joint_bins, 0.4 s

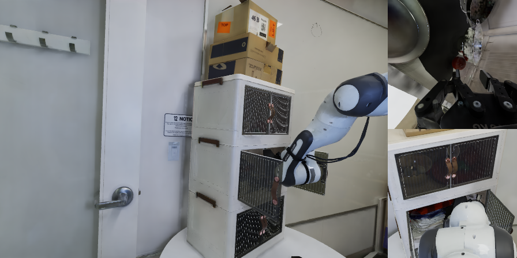R joints -22 63 -7 -85 0 201 106, 760 -392 349, 68 -39 -61, 46 -42 78, 45. Camera 152 570 628, 82 -57 -4, -57 -82 5

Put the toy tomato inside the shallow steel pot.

129 129 127 129 131 129 126 133
